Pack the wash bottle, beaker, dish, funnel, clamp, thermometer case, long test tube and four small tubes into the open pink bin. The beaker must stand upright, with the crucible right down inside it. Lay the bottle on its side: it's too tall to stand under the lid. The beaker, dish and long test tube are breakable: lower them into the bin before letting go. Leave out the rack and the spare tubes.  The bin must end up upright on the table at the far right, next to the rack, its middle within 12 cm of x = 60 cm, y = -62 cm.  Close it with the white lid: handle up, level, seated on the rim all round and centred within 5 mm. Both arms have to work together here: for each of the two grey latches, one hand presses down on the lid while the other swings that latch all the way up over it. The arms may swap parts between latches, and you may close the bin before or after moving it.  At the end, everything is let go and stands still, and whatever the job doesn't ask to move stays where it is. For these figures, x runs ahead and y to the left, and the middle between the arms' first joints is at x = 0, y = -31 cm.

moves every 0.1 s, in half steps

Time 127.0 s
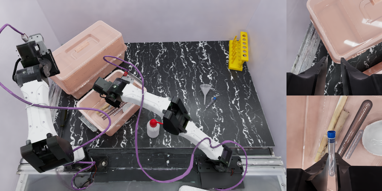C560 R454718368489587549583534457010 L396662381474559576594498534026

R511566499502502486490
R511566499501502488490
R510558501503502488490
R510552501503502488490
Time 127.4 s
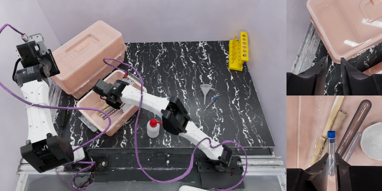C560 R455722368491587548584533457010 L396662381474559576594498534026

R510540501505502491490
R508536500505502491490
R510536501503502490490
R510528501505502491490
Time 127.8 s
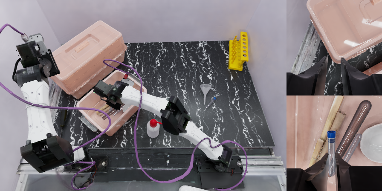C560 R455723368491587549584533457010 L396662381474559576594498534026

R508526500503502490490
R508526500502502492490
R506520500
R506514500
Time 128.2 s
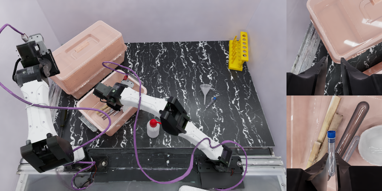C560 R455725368494586550585531457010 L396662381474559576594498534026

R504510501
R502508501
R500504500
hold
